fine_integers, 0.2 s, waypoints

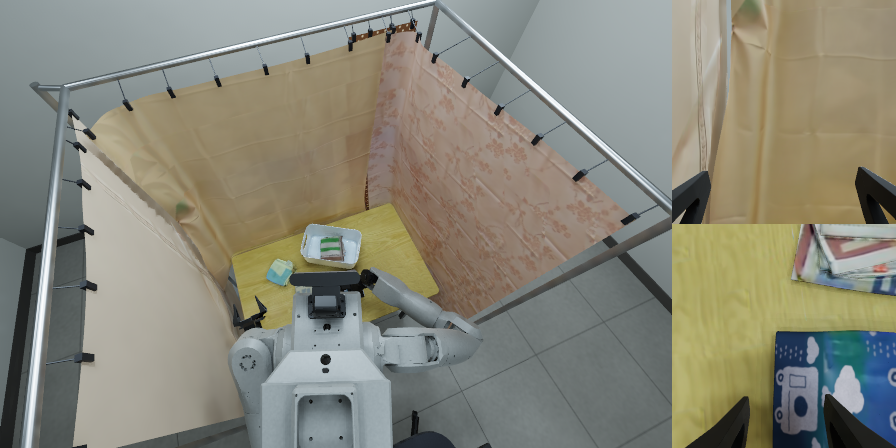R 316 -69 93, -10 49 -86, 98 20 0, 46. L 231 357 305, 86 34 38, 37 -93 0, 89. Camera -101 -38 1531, 49 1 -87, -2 -100 -2
31625,-6893,9259,-17037,-20876,-4569,4599,23107,35679,30541,-15683,-3007,-23293,8890

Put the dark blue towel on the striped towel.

31627,-7022,8267,-17064,-20939,-4535,4696,23084,35670,30551,-15678,-3006,-23294,8890
